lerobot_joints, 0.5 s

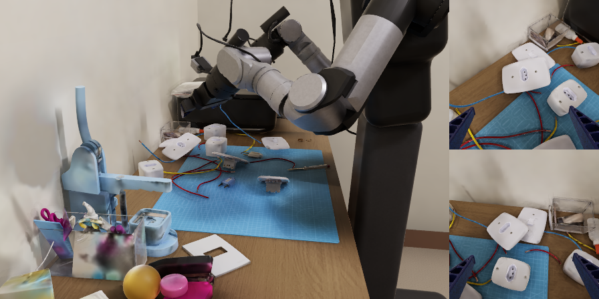R joints -10 -7 -6 -138 -14 87 -93, 435 -218 219, 79 12 -60, 15 -99 0, 103. L joints -36 27 -32 -105 36 56 80, 473 -43 185, 55 -62 -56, -69 -72 11, 103. Camera 209 1135 481, 15 -93 -33, -99 -16 0
{"right_j1.pos": -9.9, "right_j2.pos": -7.4, "right_j3.pos": -6.3, "right_j4.pos": -137.8, "right_j5.pos": -14.2, "right_j6.pos": 86.8, "right_j7.pos": -92.7, "right_grip.pos": 100, "left_j1.pos": -36.4, "left_j2.pos": 26.7, "left_j3.pos": -32.0, "left_j4.pos": -105.3, "left_j5.pos": 35.7, "left_j6.pos": 55.5, "left_j7.pos": 79.6, "left_grip.pos": 100}

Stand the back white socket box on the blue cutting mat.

{"right_j1.pos": -9.9, "right_j2.pos": -7.4, "right_j3.pos": -6.3, "right_j4.pos": -137.8, "right_j5.pos": -14.2, "right_j6.pos": 86.8, "right_j7.pos": -92.7, "right_grip.pos": 100, "left_j1.pos": -54.5, "left_j2.pos": 38.8, "left_j3.pos": -56.7, "left_j4.pos": -82.7, "left_j5.pos": 49.7, "left_j6.pos": 37.4, "left_j7.pos": 73.3, "left_grip.pos": 100}
